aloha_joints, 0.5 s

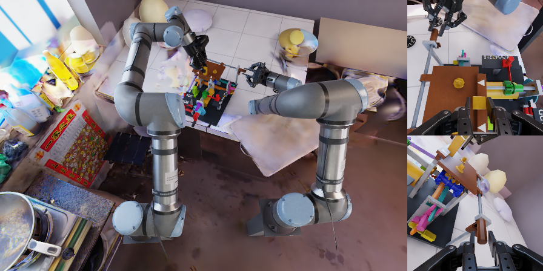R joints -85 -132 -104 30 122 -64, 747 -234 153, 71 60 -37, 63 -32 71, 26. L joints -95 -138 -42 -101 64 115, 735 -5 202, -22 -43 -88, -89 46 -1, 30. Camera -122 18 1068, 47 0 -89, -4 -100 -2
[-1.654, -2.411, -0.735, -1.765, 1.115, 2.008, 0.34, -1.481, -2.310, -1.815, 0.531, 2.131, -1.119, 0.29]

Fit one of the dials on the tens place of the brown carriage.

[-1.633, -2.432, -0.615, -1.872, 1.120, 2.030, 0.34, -1.522, -2.235, -1.851, 0.397, 2.150, -1.237, 0.30]
